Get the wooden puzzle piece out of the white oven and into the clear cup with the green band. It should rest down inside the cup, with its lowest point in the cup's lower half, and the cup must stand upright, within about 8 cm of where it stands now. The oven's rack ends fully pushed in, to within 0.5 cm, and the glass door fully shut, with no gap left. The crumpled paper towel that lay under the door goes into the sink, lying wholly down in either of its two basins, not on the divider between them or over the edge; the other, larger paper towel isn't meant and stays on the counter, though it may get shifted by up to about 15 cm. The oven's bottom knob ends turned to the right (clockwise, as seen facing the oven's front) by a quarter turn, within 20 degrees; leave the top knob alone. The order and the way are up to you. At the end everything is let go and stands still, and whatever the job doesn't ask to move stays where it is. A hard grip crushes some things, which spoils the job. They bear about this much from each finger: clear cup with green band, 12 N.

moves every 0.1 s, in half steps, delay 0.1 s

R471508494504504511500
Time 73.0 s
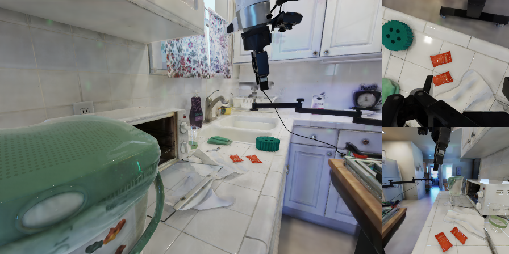C513 R554508390524596512479518404088e647405347

R445518488509508520500
R404530477515514535490
R380542467520520544490
R365548465522522550485
R361552467523522552494
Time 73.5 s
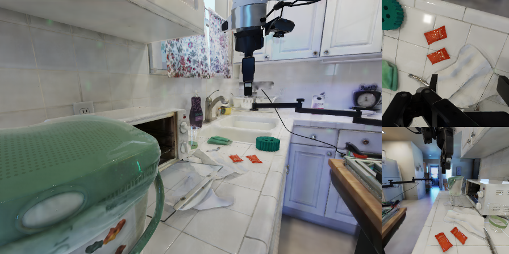C513 R537512387504598520468520407077e644406348

R361554467521520553489
R360556465520518555495
R360558465517514557489
R365560465514512557494
R403548475507508540495
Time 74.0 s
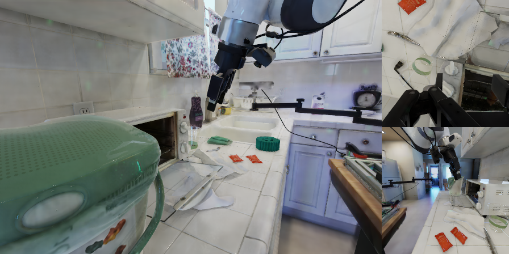C513 R513520380475591534453519414063e634406349

R405544476503506537500
R419526484503504530500
R407526482505504536500
R417524483503502530500
R404532477504502535492
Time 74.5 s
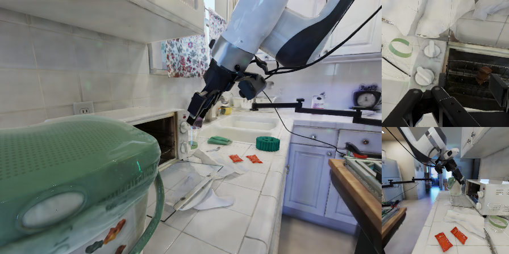C513 R499528376455580540448512416060e620410355

R415528477501500530492
R399536472503500537493
R416528481503502530500
R414528482503502530500
R414528482506502531500
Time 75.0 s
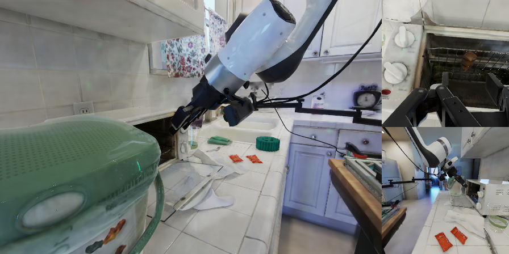C513 R487534372441570541447505415052e609414358

R433518488504502523500
R452510493502502515500
R468502497500502509500
R478492501501500506500
R485490502501500506500
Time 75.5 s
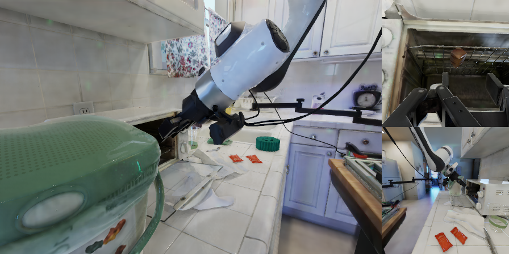C513 R479537370435564542446501416052e602419358

R487492501
R491496500
R493498500
R496502498
hold
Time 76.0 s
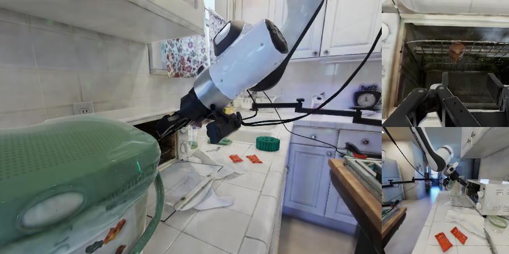C513 R478536370434562542446500416052e602419358

hold
hold
hold
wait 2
R486516512
R473534525
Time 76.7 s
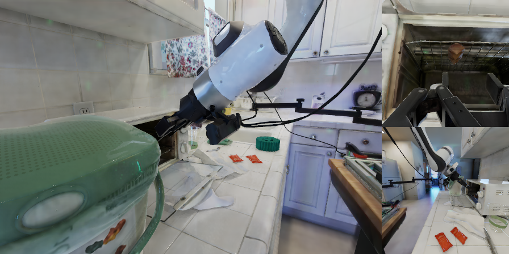C513 R477537370434562542446500416052e601420359

R459554537
R450570549
R446574551
R446570547
R450560538
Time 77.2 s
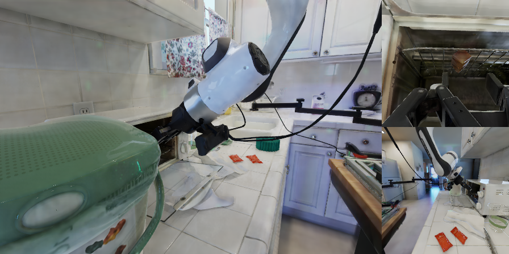C513 R471545376434561543446500416052e594426362

R455550530
R465538523
R471530519
R483518514
R490510510
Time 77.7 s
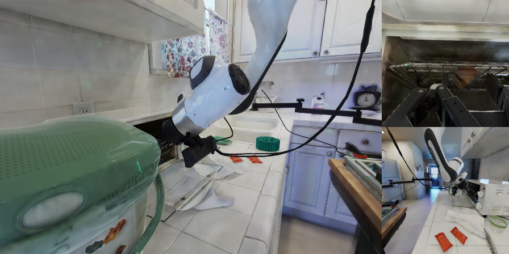C513 R464553380434561543446500416052e586433366

R496514509499500498485
R500520507499500498485
R500518509499500498487
R500514509
R501508506
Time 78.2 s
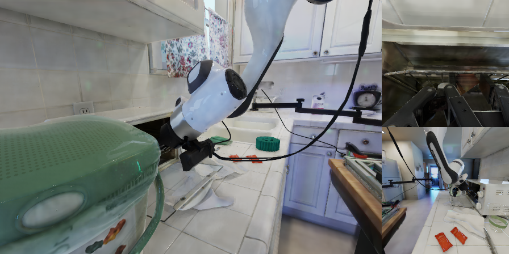C513 R463555380434561543446500416037e585435366

R502508503
R502508503
R502506503
R502506503
R501504502
R501504502
R501504502
R503504501
R503504501
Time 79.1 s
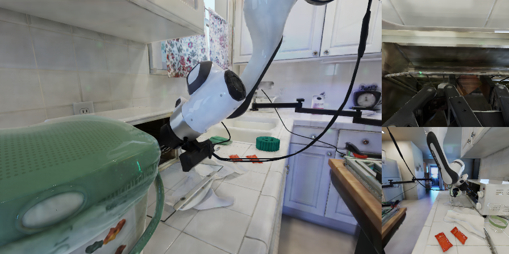C513 R463556381434561543445500416037e584436367

R503504501
R503504501
R503504501
R503504501
R503504501
R503504501
R503504501
R503504501
R503504501500500500463
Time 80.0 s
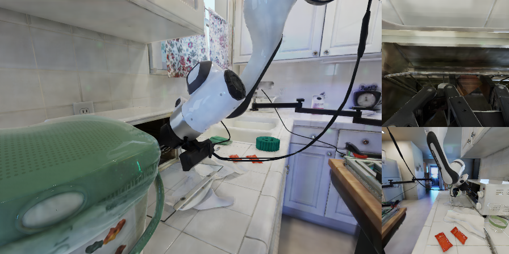C513 R463556381434562543446500416037e584436367

R503504501500500500463
R503502501500500500465
R502500499500500500469
R502500499500500500469
R500500500500500500469
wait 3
R498490501
R497478502
R502464499
R509448495
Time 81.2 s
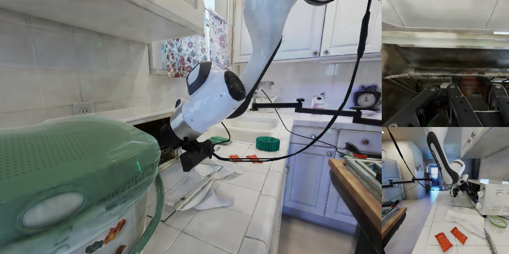C513 R463556381434562542446500416031e585436367

R532424479
R555400464
R588384457497508499490
R614376453495514499490
R630384469484530500490
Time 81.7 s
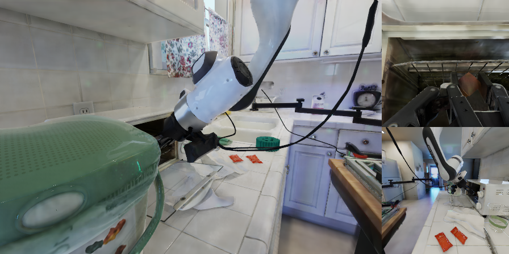C513 R468549378435564541444496417031e590430365

R640396487474544499490
R633412507468554500490
R622424520465558499490
R606436532463558500490
R593446537463558500490
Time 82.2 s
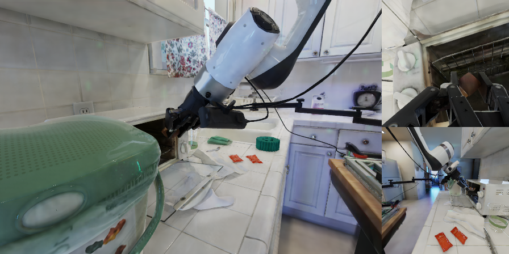C513 R487537377448573545421480442031e606417359

R581454541462556501490
R572460542462556501490
R566466543460556502490
R563468545458556503490
R561472546458556503490
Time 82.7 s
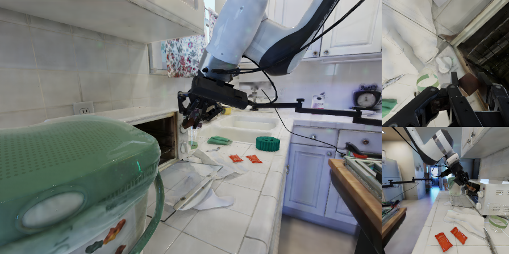C513 R498533386465584540406468485031e615412358

R559474547457554506490
R556478549457554506490
R554480550457554509490
R549482550457552509490
R545484550456552511490
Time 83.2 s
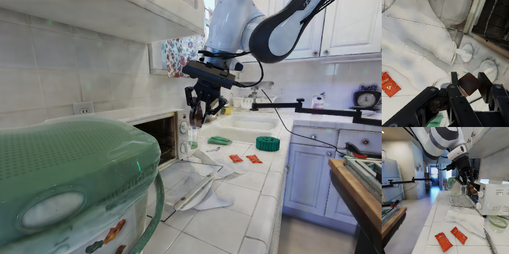C513 R505531397474593525411467532031e619411360

R539486552455550514490
R532488551453550515490
R521490553454550517490
R508492555454548520490
R486496556452548521490
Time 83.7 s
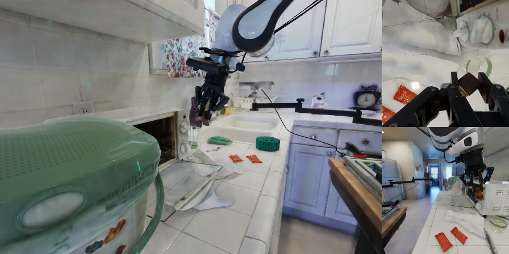C513 R511531412469595505437476574031e619411364

R468500560451546523490
R441506562453544522490
R419510560453542522490
R408508548458532519490
R404506534464524518490
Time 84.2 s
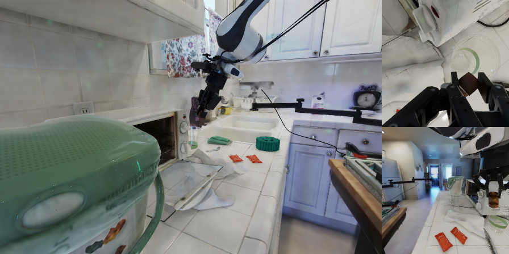C513 R505534427456590494469491595031e615415372

R425498513473512513490
R446492494483504510490
R463484480488498507490
R475478473490496506490
R480474470491496505490
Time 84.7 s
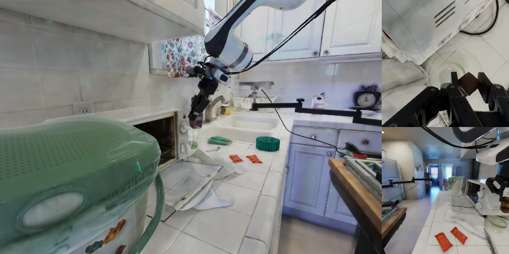C513 R498537432452587491476496597031e609420379

R482476469490496503490
R488478475493496504490
R495484482495498503490
R502490492
R507494496
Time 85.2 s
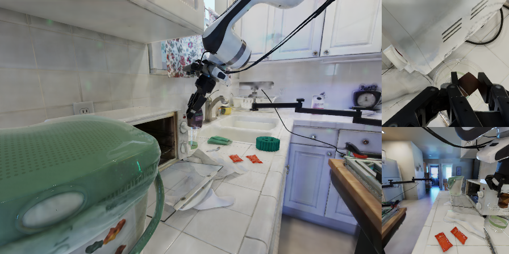C513 R495534429450586487475500597031e609420378

R507498500
R506500499
R506502499
R505502497
R505502497
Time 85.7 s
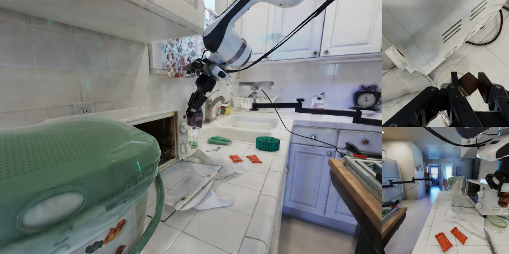C513 R495533429450585487475500597031e609420378

R505502497
R503502498
hold
hold
hold
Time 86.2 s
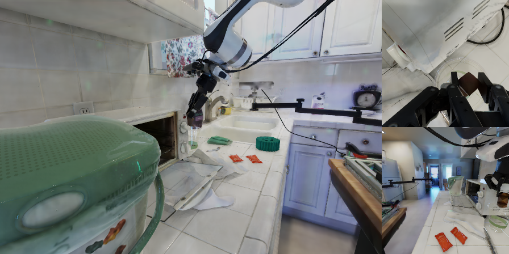C513 R496534428450586486474500597031e609420378

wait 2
R493524500
R489548497
R485572497
R479590500
R477594504
R476590507
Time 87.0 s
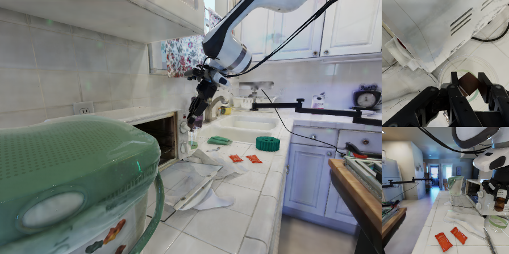C513 R496542426451586486474501597031e607422380

R475572509
R474556510
R471534514
R471520514
R474512515
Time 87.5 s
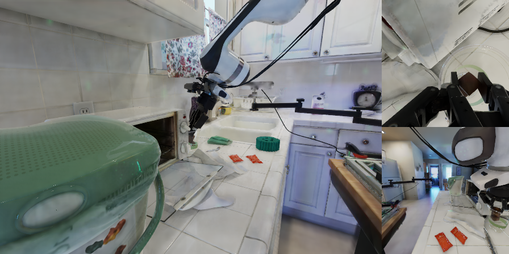C513 R496551426451586486474501597031e603426383

R476510514
R477510513501500502514
R480512509501500502508
R485512506501500502508
R491508505
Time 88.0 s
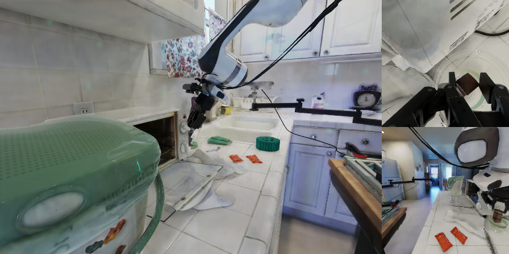C513 R493552427450586487474500597038e602427385

R497504502
hold
R502496499
R503494498
R503496498
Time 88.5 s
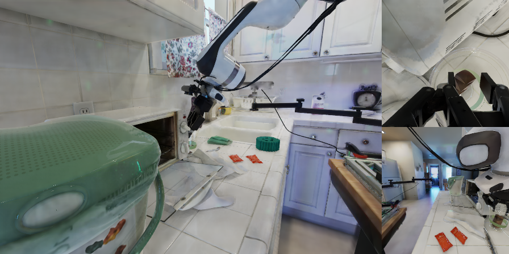C513 R492553428450585487474500597039e601429386

R505496497
R505496497
R505496497
R505496497
R505496497
R505496497
R505496497
R505498497
R505500497
R505500497
R505502497
hold
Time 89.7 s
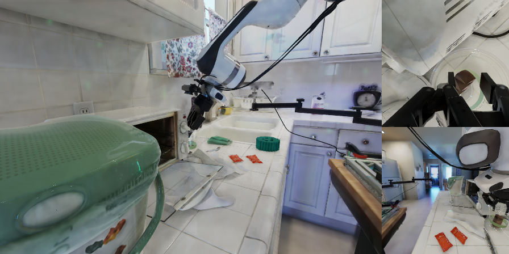C513 R492553428450585487474500597039e601428385

hold
hold
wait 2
R501472502
R501444502
R518418495502494496500
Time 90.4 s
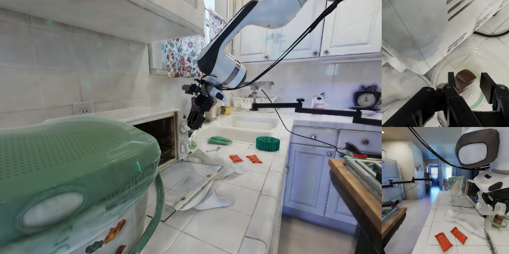C513 R493552428450585487474499597039e602427384

R538404485506488490500
R579424462514472480500
R612452443524460473500
R621480426531448469492
R620498420532442468492
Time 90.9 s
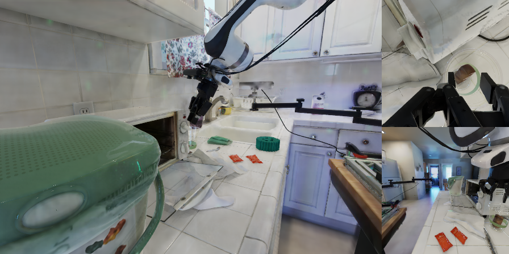C513 R500538424457589488459493591038e609419376

R603506418533438469484
R589510422534434471490
R575512425534432471483
R565512428534432471491
R554514430533432474484
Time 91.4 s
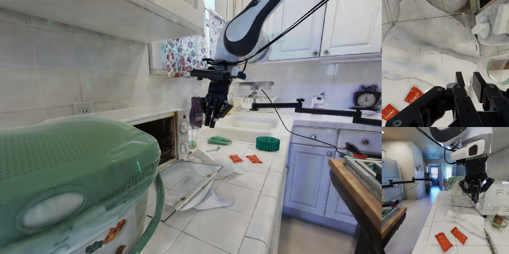C513 R516540408477597495425486565015e617412366

R547514434533432474491
R543514434533430474490
R539512436533430474500
R537510435534432476500
R534510435535432477500
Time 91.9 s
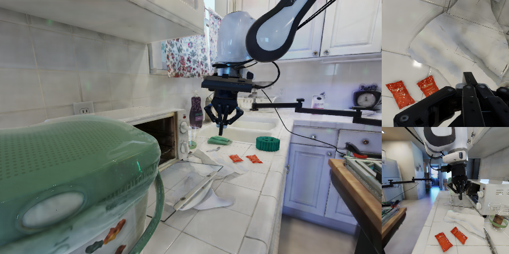C513 R524544393492599509403490523000e620410359

R531510434538432478500
R530510432538434478500
R528510431542438481500
R523512432543438482500
R517516433547440485500
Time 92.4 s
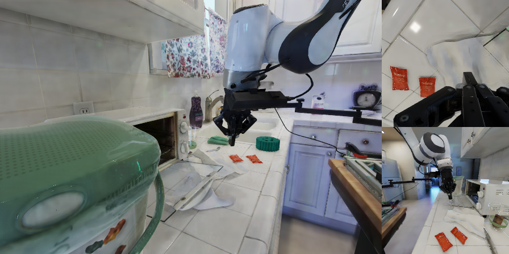C513 R530548379497596529403504478000e621409354

R510520432548440487500
R491538436547444489500
R475558436545446490500
R459584452535458494500
R449602467525470495500
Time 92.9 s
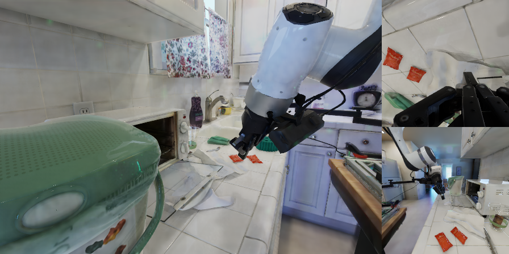C513 R533553366489584552419523446000e617411350

R437596490515484498500
R431586507507494500500
R422560524
R415536532
R414514535503500505500
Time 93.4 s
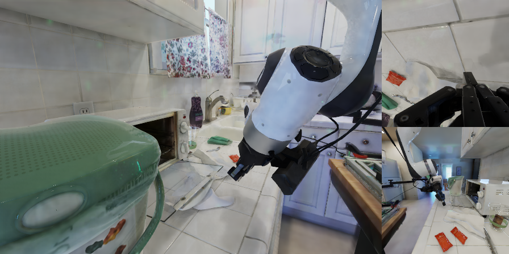C513 R528566364486581557426530440000e603418352

R419502535504496507500
R434484529504492507500
R448472523504488507500
R457456518503482510500
R462440517502478512500
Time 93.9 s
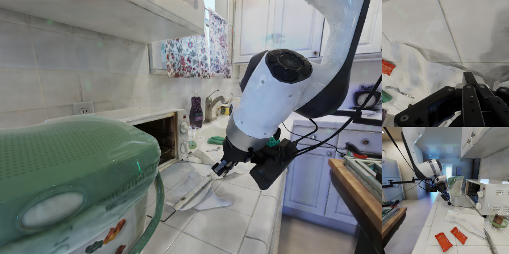C513 R520565368483580558425528440000e600420354

R459422521502476515500
R460410527503474517500
R459406533503472517500
R459408533503472517500
R456414536503472517500
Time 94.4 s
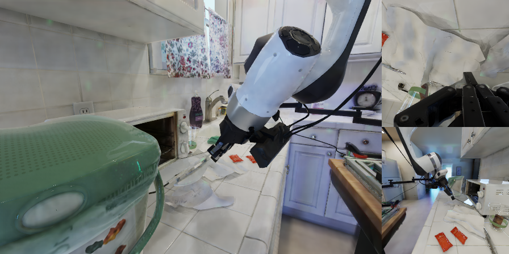C513 R513551371468577555432521430000e609415354

R452420537503472517500
R448428539502474515500
R443436542502474515500
R440444541503474514500
R436450541503476514500
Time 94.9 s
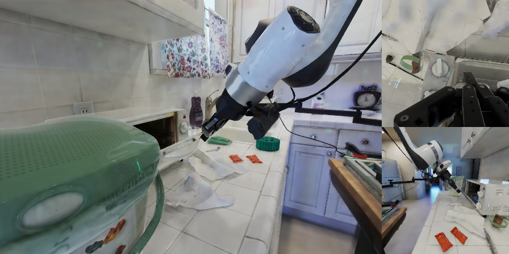C513 R506540377454573550440516422000e616411354

R447466528501482511500
R459480517500490507500
R469490506499494505500
R475496500499496505500
R476496502499496505500
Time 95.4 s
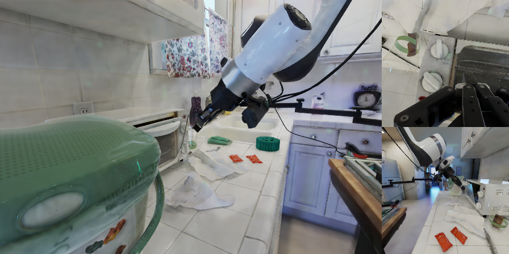C513 R502535381448571548445515418000e617411356

R476498502498496504500
R479500503
R484504504
R490508503
R497508502
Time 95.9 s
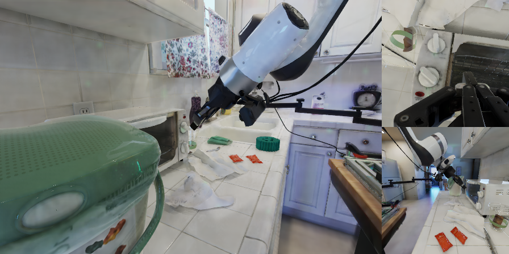C513 R499534381446570547446514417000e616411356

R498506501
hold
hold
R502496499
R502496499
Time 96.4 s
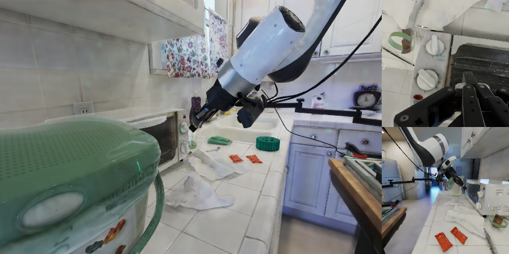C513 R499535381446571546446514417000e615412357

R502496499
R502496499
R502496499
R502496499
R502496499
R502496499
R502496499
R502496499
R502498499
R504498500
hold
R504500500
R504502500
R504502500
R504502500
R501522511500500500514
R499544522500500500505
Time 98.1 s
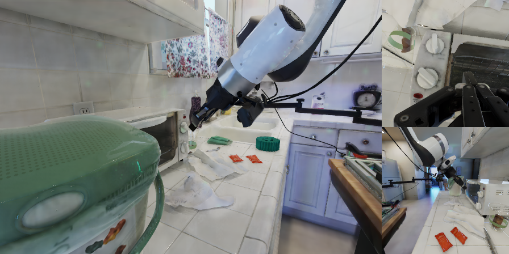C513 R499534381446570546447514417002e614412357

R491570537500500500510
R485592550
R473596554498502501509
R462590554
R453574547
